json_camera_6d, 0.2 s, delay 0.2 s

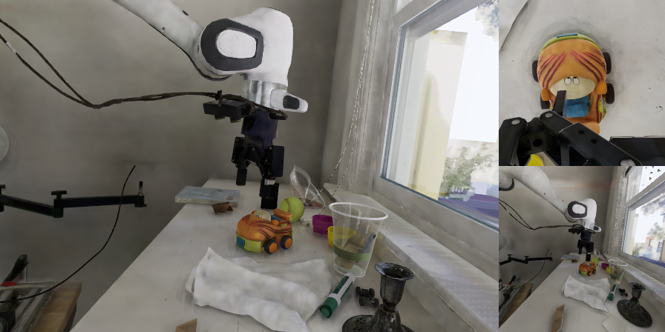R 5 52 638, -12 98 16, -53 -20 82, 88. Camera 240, 8 -99 -14
{"arm": {"position": [0.005, 0.052, 0.638], "rotation": [-0.838, -0.011, -0.546, -0.533, -0.195, 0.823], "gripper": 0.088}}

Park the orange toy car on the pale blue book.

{"arm": {"position": [0.034, 0.058, 0.627], "rotation": [-0.804, 0.012, -0.595, -0.589, -0.165, 0.792], "gripper": 0.088}}
